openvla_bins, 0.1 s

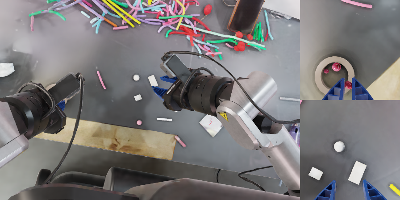R 29 -42 850, -58 -18 80, 64 -71 30, 31. L -223 4 764, 11 -16 98, 63 77 5, 8. Camera 855, 27 -15 -95

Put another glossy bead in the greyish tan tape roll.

125 127 127 128 127 128 80 125 127 128 128 128 127 9
